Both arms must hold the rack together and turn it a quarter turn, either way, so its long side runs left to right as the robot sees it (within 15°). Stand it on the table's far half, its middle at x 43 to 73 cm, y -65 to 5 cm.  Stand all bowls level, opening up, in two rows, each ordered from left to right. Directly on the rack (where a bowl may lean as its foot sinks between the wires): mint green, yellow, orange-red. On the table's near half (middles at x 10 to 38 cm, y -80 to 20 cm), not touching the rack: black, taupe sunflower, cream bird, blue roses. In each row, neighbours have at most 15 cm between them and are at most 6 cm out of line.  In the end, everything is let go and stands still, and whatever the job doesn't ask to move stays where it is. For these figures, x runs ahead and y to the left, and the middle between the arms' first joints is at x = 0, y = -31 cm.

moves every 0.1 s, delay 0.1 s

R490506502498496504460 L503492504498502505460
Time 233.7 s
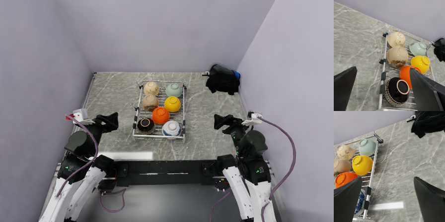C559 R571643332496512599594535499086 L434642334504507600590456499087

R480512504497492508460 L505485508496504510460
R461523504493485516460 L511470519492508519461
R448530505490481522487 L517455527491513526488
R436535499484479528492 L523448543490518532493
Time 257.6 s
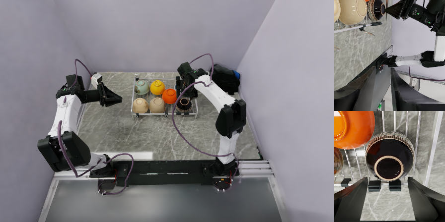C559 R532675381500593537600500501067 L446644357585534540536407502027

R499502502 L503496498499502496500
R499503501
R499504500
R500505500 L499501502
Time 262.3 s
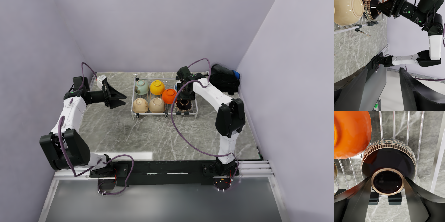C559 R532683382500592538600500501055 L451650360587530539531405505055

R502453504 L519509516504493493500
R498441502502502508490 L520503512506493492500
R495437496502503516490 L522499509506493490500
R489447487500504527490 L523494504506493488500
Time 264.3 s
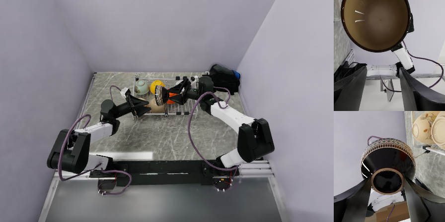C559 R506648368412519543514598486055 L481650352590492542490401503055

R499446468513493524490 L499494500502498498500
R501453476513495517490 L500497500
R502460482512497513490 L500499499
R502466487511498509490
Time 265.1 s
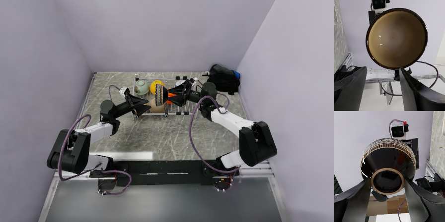C559 R505639361408501538498600491055 L480648353589489544488401500055

R501483495508500504490 L500502498
R501490498505501502490 L500503499
R500498500 L500503499
R500502501 L500503499
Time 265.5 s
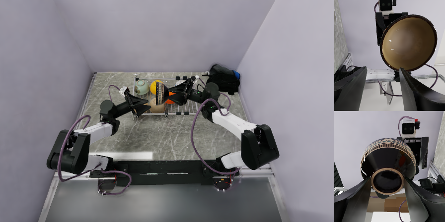C559 R505634359407495537494600499055 L480647353589489544488401500055

R500503502 L500503499
R500502503 L500503499
R500501503 L500503499
R500501503 L500502499
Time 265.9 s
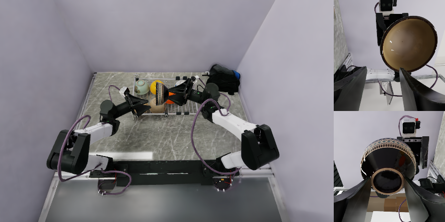C559 R505634359407495537494600499055 L480648353589490544488401500055

R500501503
R500502502
R500502502
hold
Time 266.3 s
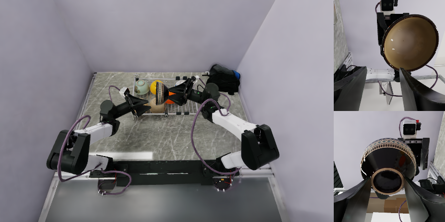C559 R505634360408495538494600499055 L480648353589490544488401501055

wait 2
L515499507500501499494
L529497515500502499494
L538496521500501499489
L537491529502498499489
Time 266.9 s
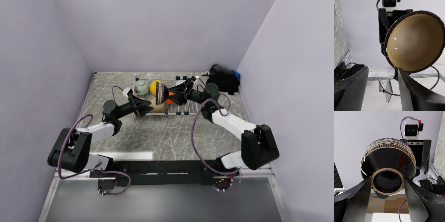C559 R505634360408496538494600498055 L488649352592491539489401504048

L524489527503495499489
L514491522503494499489
L505494517503494499489
L501496514503495500489
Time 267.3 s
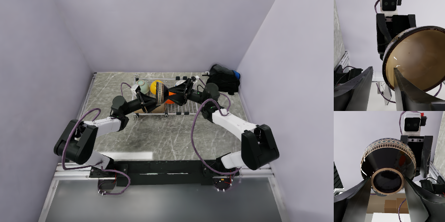C559 R505634360408496538495600498055 L494648356591490540488401504031

L500496512503496500489
L500496511503497500489
L500496511503497500489
L500495510503497500490
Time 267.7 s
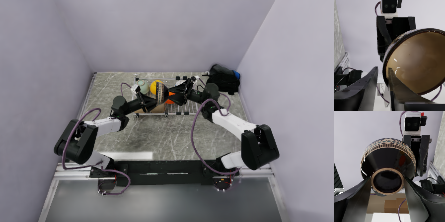C559 R505635360408496538495600498055 L494648356591490540488401504016

L500496510503497500492
R500497499 L500496510503498500494
R500496499 L500496509503498500495
R500496499 L500496508503498500495
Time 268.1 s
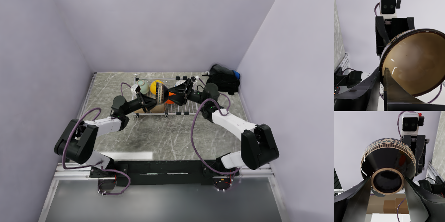C559 R506635360408497539496600499055 L494648357591490541488401504009

R499496497 L500495505503498500495
R498497497 L499496504503498500504
R498497496 L499497503503498500500
R498498496498498501490 L499497503
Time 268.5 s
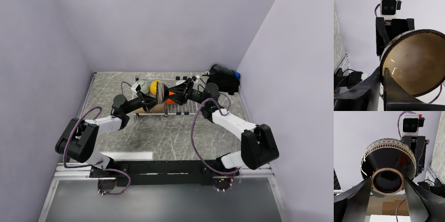C559 R506635361409496540496600500055 L494647358591490541488401503009

R498498497 L499498502
R498498497 L499498502
R498498497498498501521 L499498502502498500490
R498499497498498501521 L500498502
R509500499499499500519 L500498502
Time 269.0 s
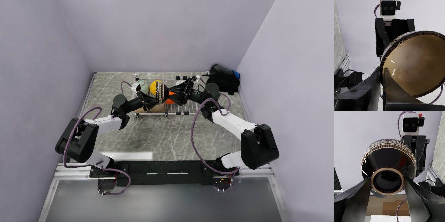C559 R505634360408495539493600497073 L494648359590490543489401501007

R523505504502502498500 L500496498499501498495
R526506516503504494500 L489499502499500500495
R527507528504508491500 L480501505499499502495
R506512550503512483500 L465507518501493509495
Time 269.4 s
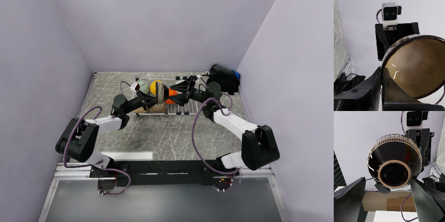C559 R510631361408495538493600497075 L492648361589491545490401499007

R485519566502515476500 L455512530504487516495
R470535574500517467500 L443515535506483525495
R464554571498518461500 L435515536508481531495
R467570557498517453500 L425519529506481536495
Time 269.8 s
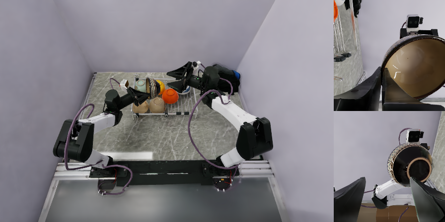C559 R500626379412505547508600504075 L475653375578504563509401495007

R473577548499515448500 L420524522503482539495
R482581533500511443500 L417530506497485541495
R489584522501507440500 L416532494494488542495
R500586508501503438500 L417530475490492542495
